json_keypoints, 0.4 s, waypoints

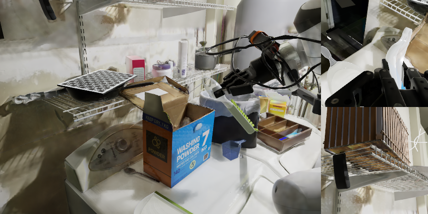R 320 -71 400, 69 52 -50, 66 -73 16, 20. Camera 6 513 585, 64 -68 -34, -73 -69 0
{"arm": {"points": [236.3, -133.0, 459.5, 306.4, -56.1, 396.4, 333.0, -85.5, 402.9]}}

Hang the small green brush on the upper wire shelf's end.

{"arm": {"points": [270.6, -30.4, 564.9, 360.8, 44.8, 538.1, 372.6, 28.7, 540.6]}}
